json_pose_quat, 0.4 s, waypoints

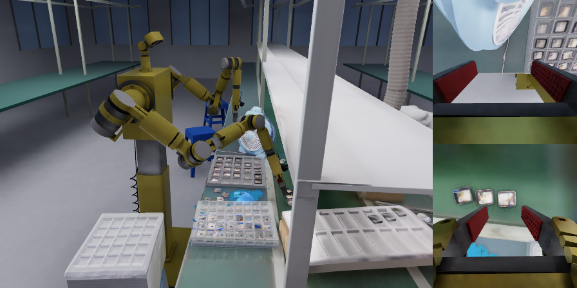R 659 -175 66, 37 5 -93, 12 -99 -1, 57. L 406 426 218, -2 0 -100, -1 -100 0, 83. Camera 492 -1495 761, -10 93 -34, 99 11 0
{"right": {"position": [0.659, -0.175, 0.066], "rotation": [0.015, -0.980, -0.060, -0.187], "gripper": 0.057}, "left": {"position": [0.406, 0.426, 0.218], "rotation": [0.001, 1.000, -0.006, -0.010], "gripper": 0.083}}

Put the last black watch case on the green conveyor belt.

{"right": {"position": [0.549, -0.098, 0.044], "rotation": [0.027, -0.993, -0.015, -0.116], "gripper": 0.059}, "left": {"rotation": [0.001, 1.000, -0.006, -0.011]}}
